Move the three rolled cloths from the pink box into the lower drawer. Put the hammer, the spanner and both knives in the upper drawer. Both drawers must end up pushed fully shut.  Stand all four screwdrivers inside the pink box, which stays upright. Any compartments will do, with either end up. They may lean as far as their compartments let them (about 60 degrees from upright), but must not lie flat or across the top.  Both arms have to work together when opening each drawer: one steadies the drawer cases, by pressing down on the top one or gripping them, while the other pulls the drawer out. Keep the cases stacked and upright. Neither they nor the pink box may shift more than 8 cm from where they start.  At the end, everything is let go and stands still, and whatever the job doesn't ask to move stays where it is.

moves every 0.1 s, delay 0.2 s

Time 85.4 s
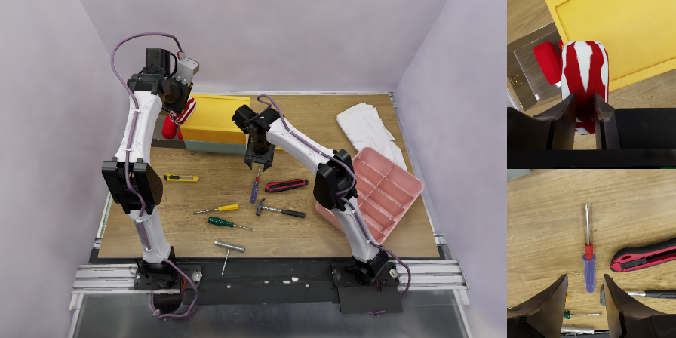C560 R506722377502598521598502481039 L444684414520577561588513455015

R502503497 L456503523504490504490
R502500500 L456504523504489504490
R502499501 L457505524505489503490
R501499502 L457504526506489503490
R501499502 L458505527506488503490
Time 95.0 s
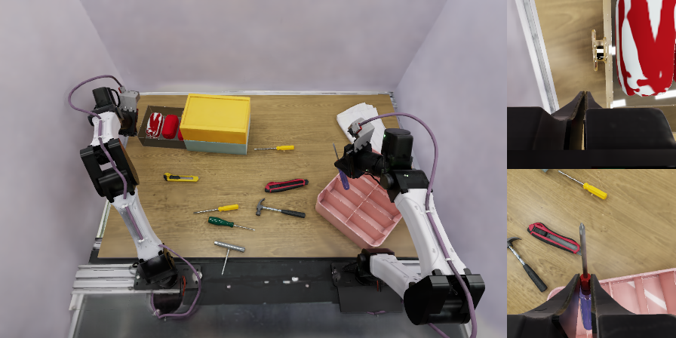C560 R565689364446551567580505560012 L390728423506580560599505484000

R497504497510489505490 L500498499
R498503498509490505490
R496499499509490504490
R495500500509491504490
R495503499508492504490
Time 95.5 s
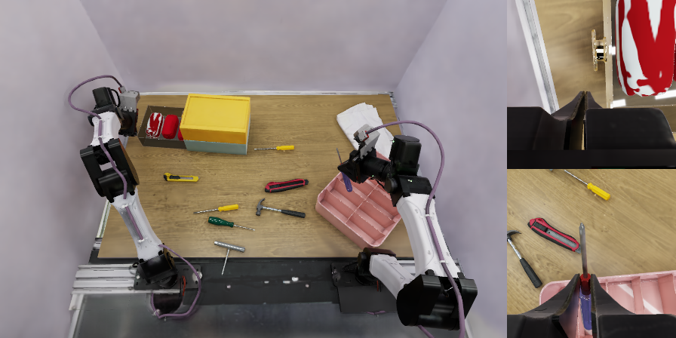C560 R568691362441546566575504566012 L390728423506580560599505484000

R494504499507492505490
R494501500507493504490
R493498501507493504490
R492497501506493504490
R492496501506494504490
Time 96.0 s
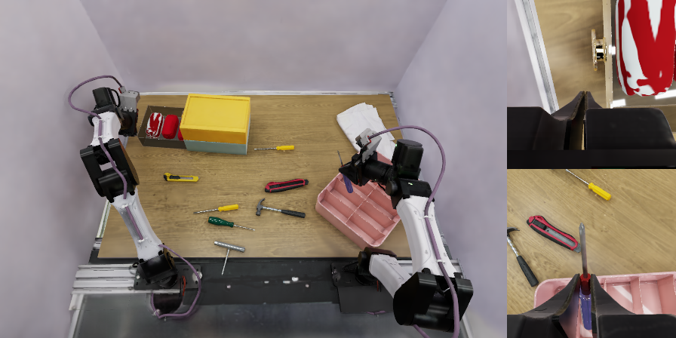C560 R569694362438544565574503568012 L390728423506580560599505484000

R493496501505494504490
R493497501505495503490
R494497500504495503490
R495497500503496502490
R497496500502497502490
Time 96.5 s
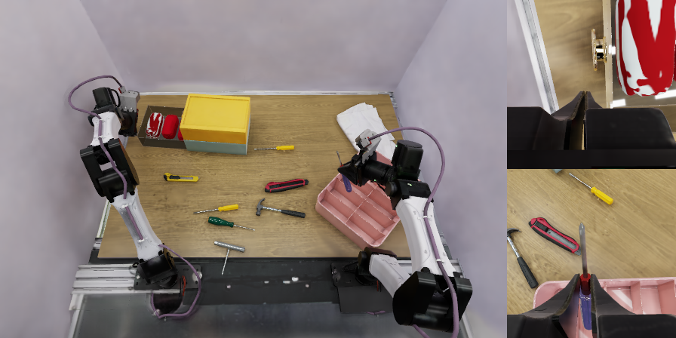C560 R568694362436541565572502570012 L390728423506580560599505484000

R499498500
hold
hold
R500502500 L499498500
R500502500
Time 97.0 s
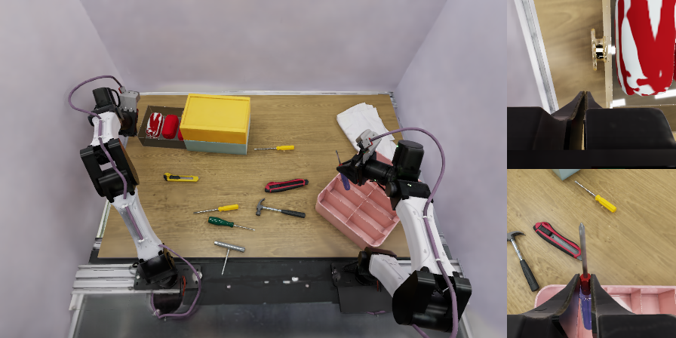C560 R567692362433537564569501572012 L390728423506580559599505484000

R500502500 L499498500
R501502500 L500498501
R501502500
R500502500
L499498500
L499498500
hold
R502506500501501499490 L505498501
R503510500502500499490 L510498501
R505520498 L519498499500500497500
R507525498504500499490 L527497499501502495500
R508528497504500499490 L536493502502504489500
R507529496505499499490 L542491503503505483500
R506523496505498499490 L548491504504507477500
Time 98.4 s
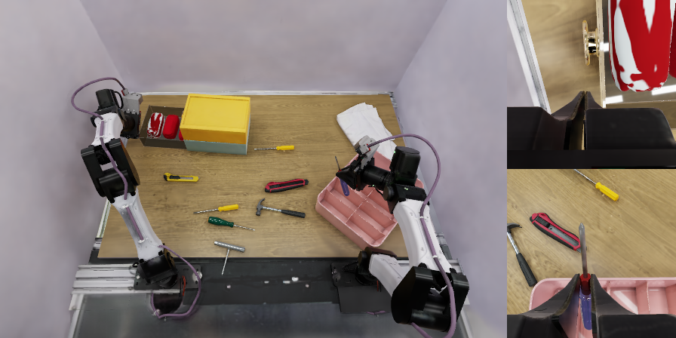C560 R568701360434540563570503571012 L393730420508582557599502483000

R505520497506498500490 L554493501503508474500
R503513499506497500490 L558493500503510471500
R502511499505497500490 L561492500503511470500
R501507500505497500490 L560492501503510471500
R501506499504497501490 L557493501502509472500
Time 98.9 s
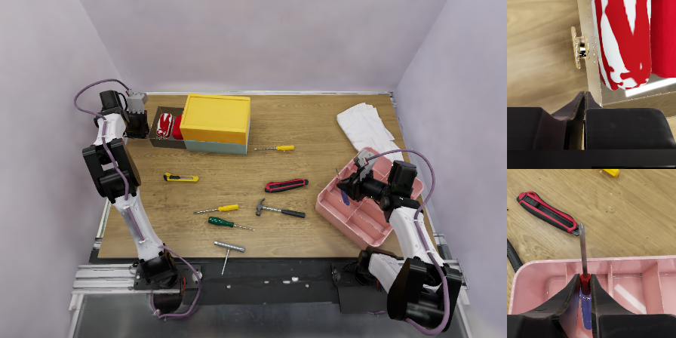C560 R571712358435541564571503570012 L406729420529576558596481477000

R499504499503497501490 L557494501502508477500
R498501499503497501490 L557494501502506482500
R498498500503497501516 L555495500502505487500
R498497499503498501516 L553492500503504491500
R498497499503498501514 L545488503504503493500
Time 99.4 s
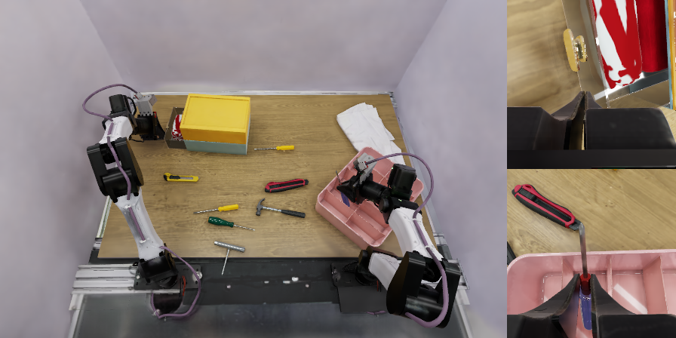C560 R572716357435541564571503570012 L422730419549568555587459472000

R498497499503498501500 L537487504504502495500
R499496489501496502500 L530488505504501496500
R500495479500493502500 L527490504503501496500
R508488473500494502500 L525492503503501497500
R513481470500495502500 L523494503503501498500
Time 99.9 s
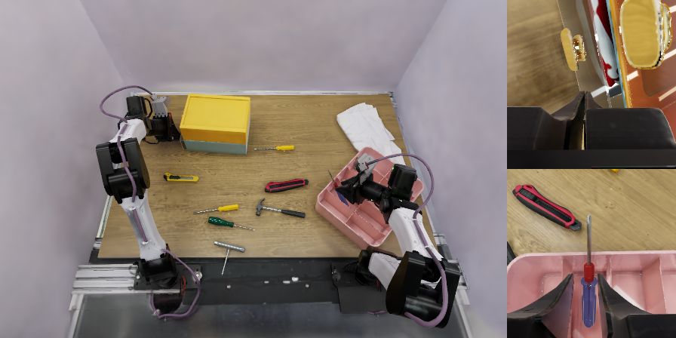C560 R572715357434540564570502571026 L435729417554565553584455470000

R519469479500499501473 L518494503503501498500
R520463485499502502473 L512494504502501498500
R511470488498501503483 L512494504502501498500
R493472497498500503500 L512494503502502498500
R477474505498499503500 L512494504502502498500
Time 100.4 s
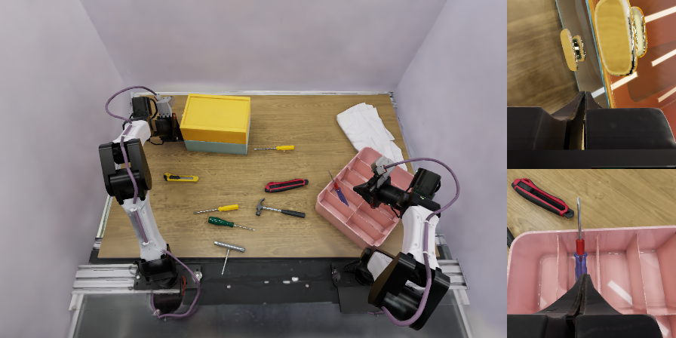C560 R582707352438540567573499568000 L439729417554565554584455470000

R465474514499498502500 L512494503502502498500
R465474523 L511494503502502498500
R469479530499503500500 L511494503502502498500
R471483534499506500500 L509495502501502498500
R472484537500507499500 L506496501
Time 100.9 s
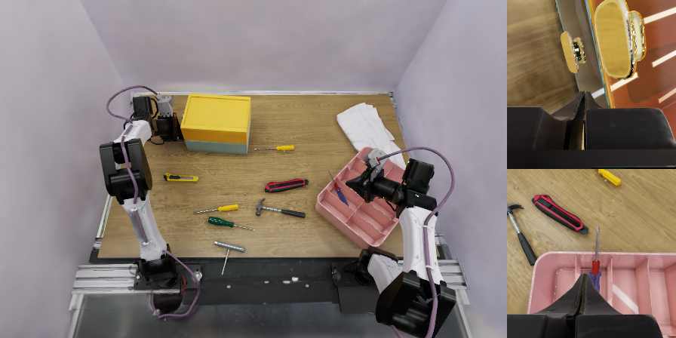C560 R572701353433540562568500573000 L440729417554565554584456470000

R472483539501507499500 L502496500
R473482540501507499500 L500497500
R473480540503507499500 L500497500
R472481540503507499500 L500497500
R470482539503506500500 L500497500
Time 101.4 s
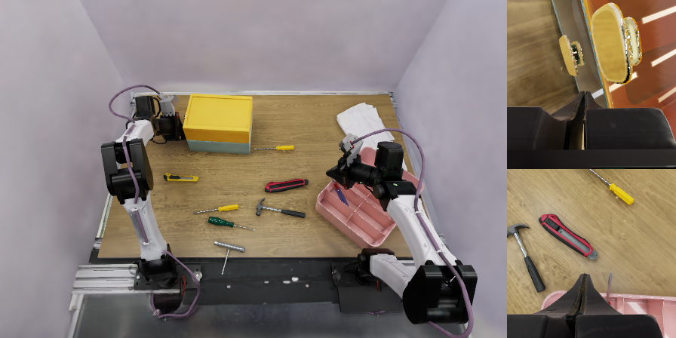C560 R558700362432545558566503575000 L442728418554564554584455469000

R469481539503506500500 L500497500
R468481539503505500500 L499498500
R468480538504505500500 L499498501
R467480538504505500500 L498498501
R467481537503505500500 L498499501
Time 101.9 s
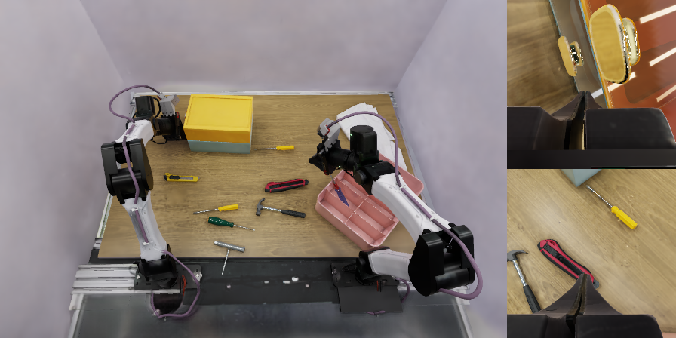C560 R545699373433548557566503575000 L442728417556563554583454468000

R466481537503504500500 L498500500
R466482537503504500500 L498501499
R466483536503504501500 L498501499
R465484535502504501500 L498501499
R464484534502504501500 L498501499
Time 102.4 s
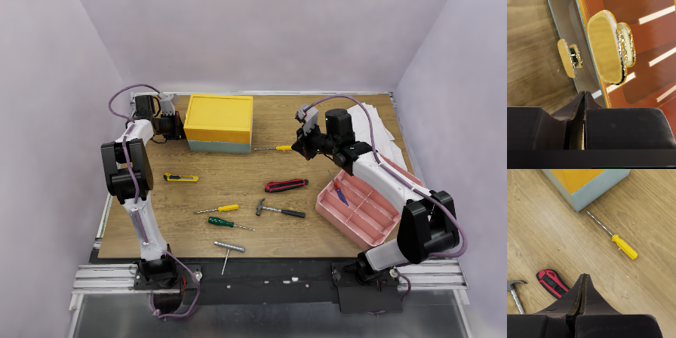C560 R532697385434550556566502576000 L442727418556563554583454467000

R464484533502503500500 L498501499
R465487531501503500500 L498501499
R466490529500503499500 L498501499
R466492528498503499500 L498501499
R466494528498503498500 L498501499
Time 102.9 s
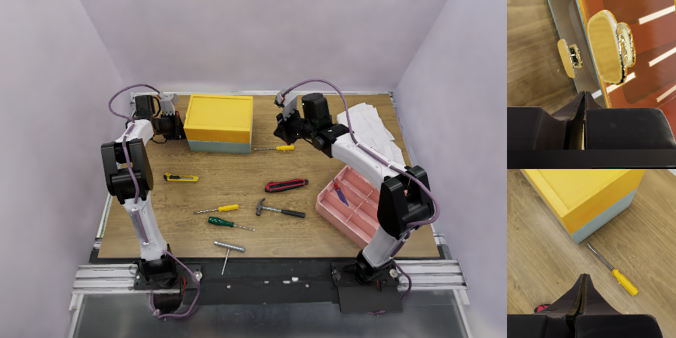C560 R518694397433549556565501576000 L442727418556563554583454467000

R465494527498503498500 L498502500
R466496526498503498500 L498502500
R467497524497503498500 L499502500
R466496525498503499500 L498502500
R466494526499503500500 L499502500
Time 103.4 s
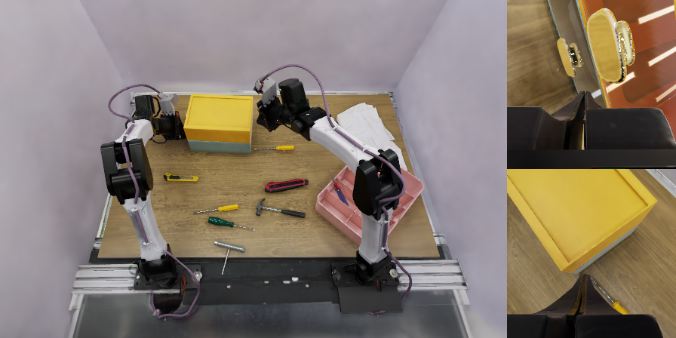C560 R504694409433551555564501577000 L442727418556563554583454468000

R466497525 L499502500
R469500522499503499500 L499502500
R477502515499503499500 L499502500
R485508508498503498500
R491512504498503498500
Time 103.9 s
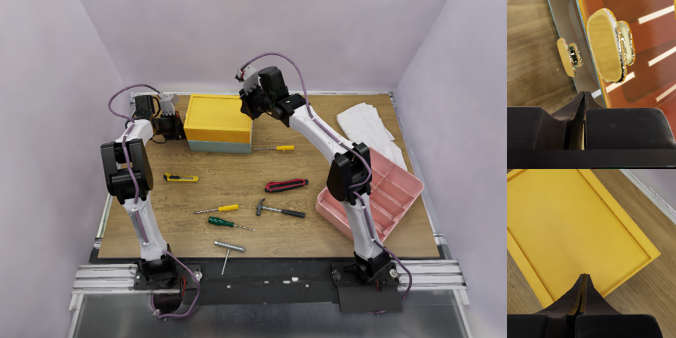C560 R490693420433550555563500577000 L442727418556563554583454468000

R494507503499503499500
R495506502
R496505500
R496501500
R496504500501503501500
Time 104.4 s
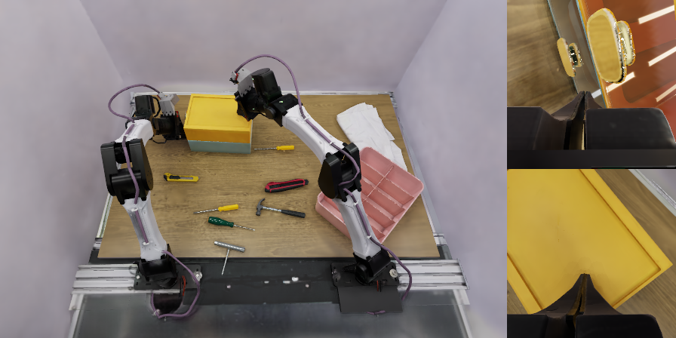C560 R488699422434553554564501577000 L442727418556563554583454468000

R496501500501503501500
R496504499
R498507497
R499510496
R500512495498503499500
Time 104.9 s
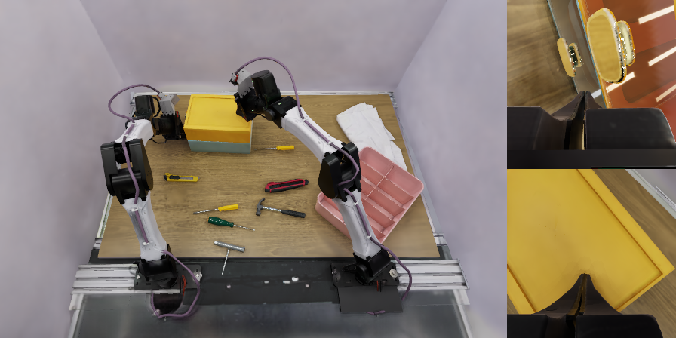C560 R487700423433551555564500577000 L442727418556563554583454468000

R501512493497502498500
R501512493496502498500
R501512492496502497500
R502512492495502497500
R502512492495503497500
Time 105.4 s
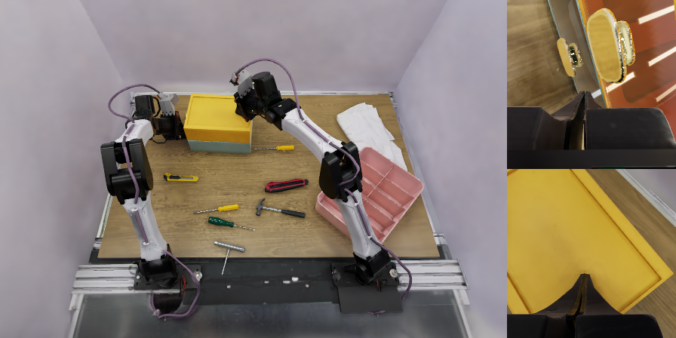C560 R486700424432548556564499577000 L442727418556563554583454468000

R502512491495502497500
R502512492495502497500
R502512492495502496500
R502512492495501497500
R502511492495501497500
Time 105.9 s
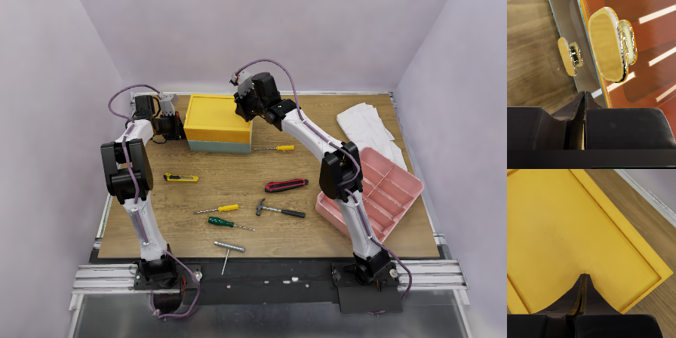C560 R486700424433547557565499576000 L442727417556563554583454468000

R502510493496500497500
R502510494496499498500
R501510495496499498500
R501510495496499498500
R502509496497499498500
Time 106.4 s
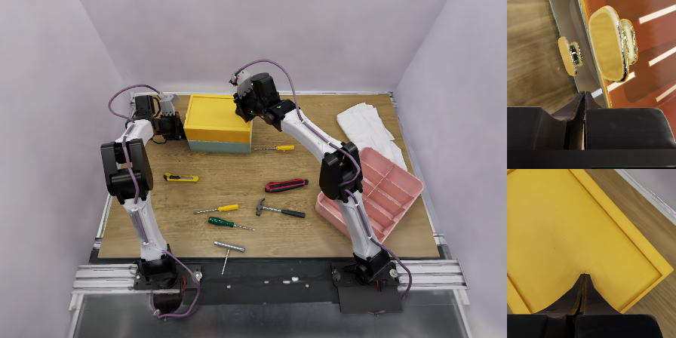C560 R486700424435548558566499575000 L442727417556563554583454468000

R502509496497499498500
R502509496497499498500
R501509497497499498500
R501509497497499498500
R501509498497500498500
R501509498
R501509498
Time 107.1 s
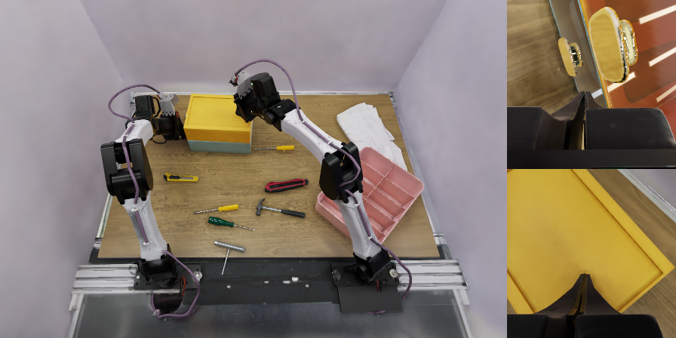C560 R487700423435549558566499575000 L442727418556563554583454468000

R500509499
R500509499
R500509499
R500509499
R500508499
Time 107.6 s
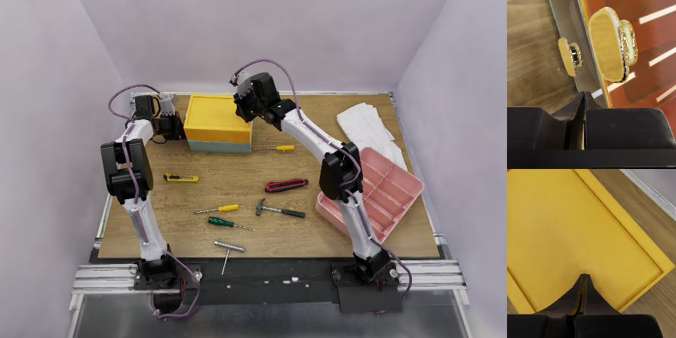C560 R487700423435549558566499575000 L442727418556563554583454468000

R500509499 L494499499
R500508499 L488498497499501499500
R500509499 L477494501499498497500
R500508499 L468490504498495495500
R500508499 L468486507496489490540
R500509499 L474486507494485486540
R500508499 L483490504490482482540
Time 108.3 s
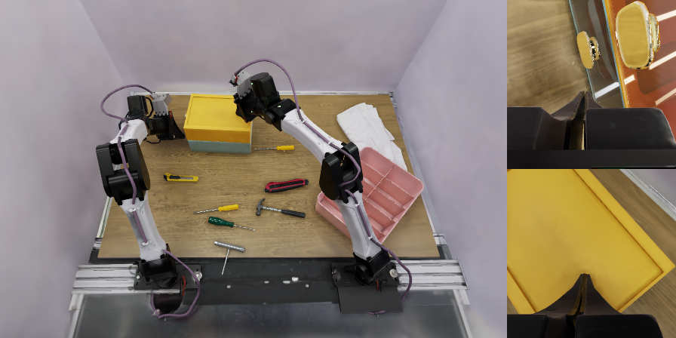C560 R487700423435550558566499575000 L435725418553563557584454471003

R500509499 L487489505489480480522
R500508499 L489485508490479479519
R500508499 L488481511492478479511
R500509499 L487477512493478480500
R500509499 L485474513493477480500
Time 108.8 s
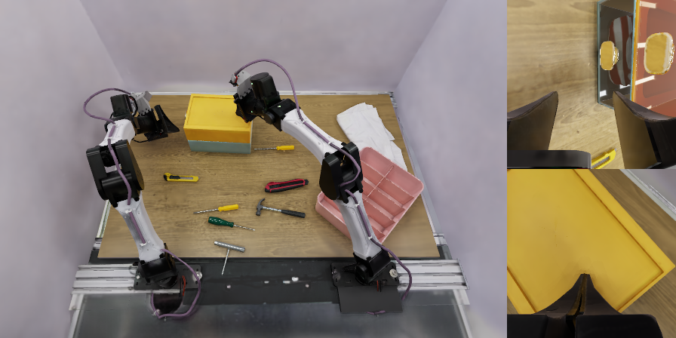C560 R487700423435550558566499575000 L426722419549561563580440496059

R500508499 L486471513494477481500
R500509499 L486468515494476481500
R500509499 L485463518496475483500
R500509499 L484459521497473484500
R500509499 L491459524498473485500
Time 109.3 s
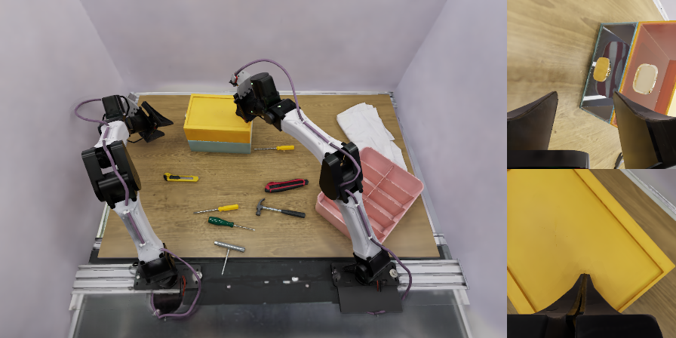C560 R487700423435550558566499575000 L422718422544559568562426524060

R500508499 L499461526499473485500
R500509499 L508468524498474485500
R500509499 L516477521498475485500
R500508499 L524487515496478485500
R500509499 L523495511496480486500
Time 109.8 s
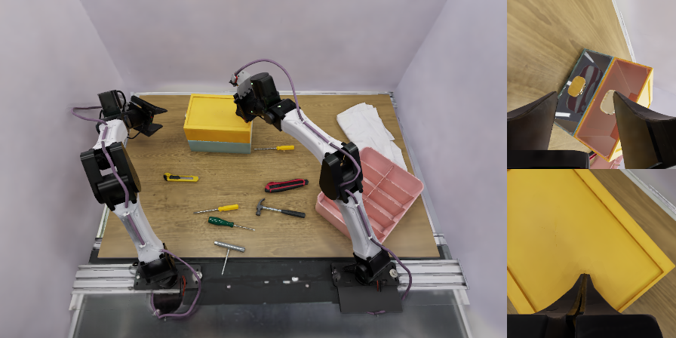C560 R487700423435550558566499575000 L419710428532557575539419545060

R500509499 L515496510497483488500
R500509499 L509495509498484491500
R500509499 L506493508500486492500
R500508499 L506492506500488494500
R500509499 L507491506501491495500
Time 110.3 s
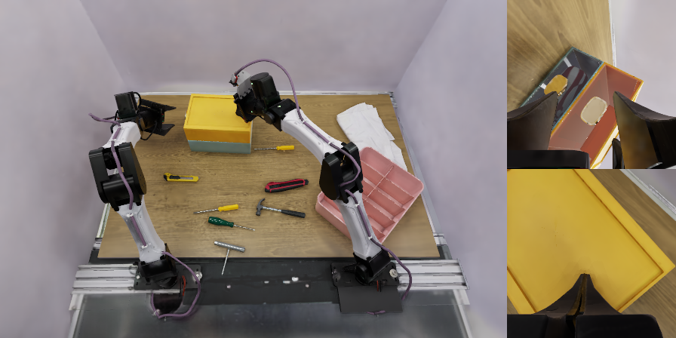C560 R487700423435550558566499575000 L427713429525560576517420557060

R500509499 L507491506501492496500
R500508499 L507492505502493496500
R500509499 L508494504501493496500
R500509499 L506493504502494497500
R500509499 L504491505502496499500
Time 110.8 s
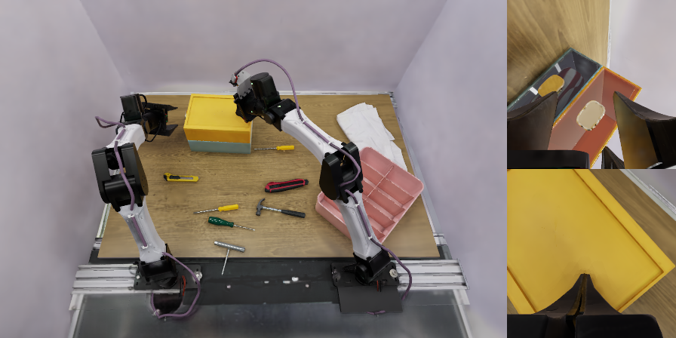C560 R487700423435550558566499575000 L429714430522560577507421560060

R500509499 L502489505503497500500
R500509499 L501488505503498500500
R500509499 L502488504503498500500
R500509499 L502488504503499500500
R500508499 L502489504503499500500
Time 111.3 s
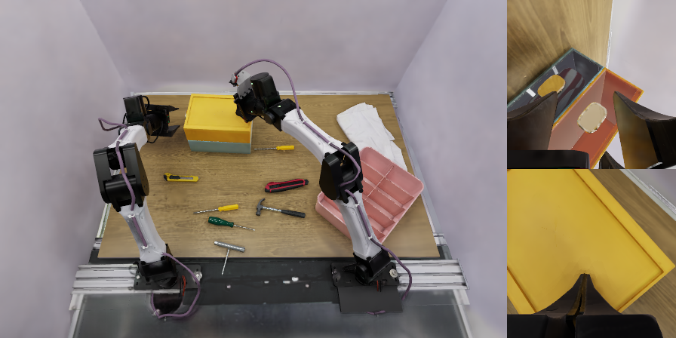C560 R487700423435550558566499575000 L430715430520561577504421561060

R500509499 L502492503
R500509499 L501496502
R500509499
R500509499
R500509499
